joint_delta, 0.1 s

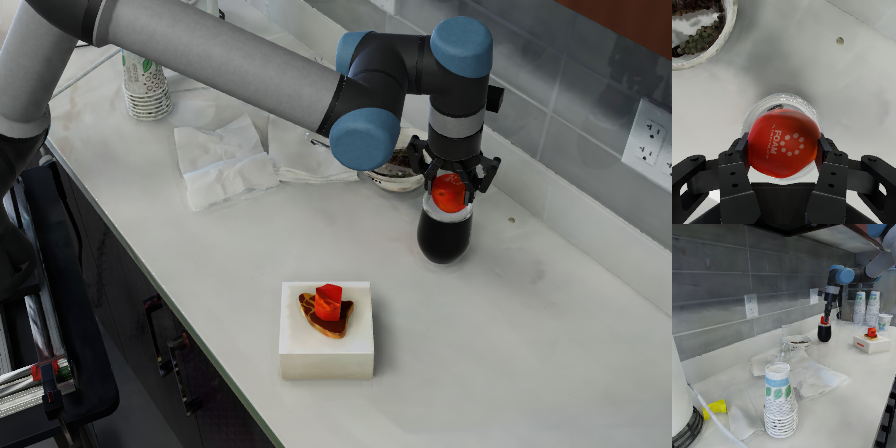R joints -215 -56 78 -114 -80 -76, 684 -261 147, 13 12 -98, 66 -75 0, 48. Camera 157 -977 925, 30 65 -70, 91 -42 0

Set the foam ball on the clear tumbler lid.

R500501503497500500467
